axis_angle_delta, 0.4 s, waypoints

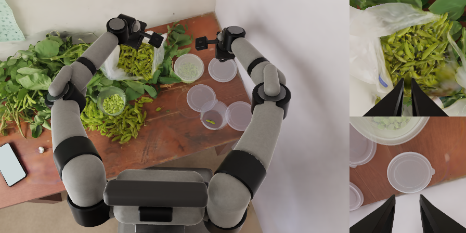R 547 -204 123, 1 -1 -100, 100 -1 1, 33. L 579 126 136, 5 -1 -100, -94 33 -5, 10. Camera -27 -28 1186, 29 0 -96, 3 -100 1

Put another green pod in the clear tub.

right position: 0.0 0.0 0.0; gripper: 3.4
left position: -9.9 -12.0 2.6; rotation: 0.24 0.55 -0.80 2.6; gripper: 0.9
